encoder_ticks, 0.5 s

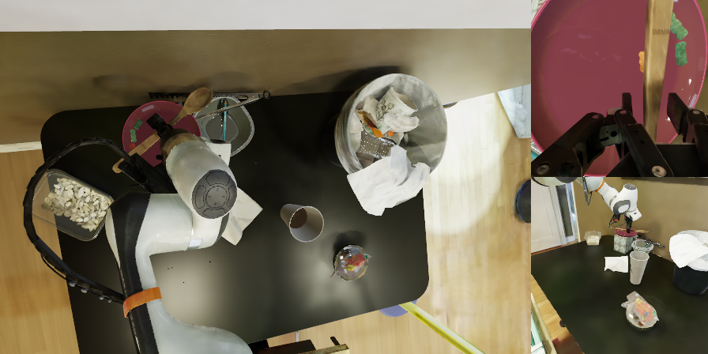R joints 19 60 -9 -65 36 147 40, 842 220 158, 38 31 -87, 68 55 49, 38. Camera 760 121 840, -6 -20 -98, -5 -98 21
2263,2728,1941,1310,2454,3720,2506,38

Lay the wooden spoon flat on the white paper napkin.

2271,2749,1928,1335,2469,3722,2513,38
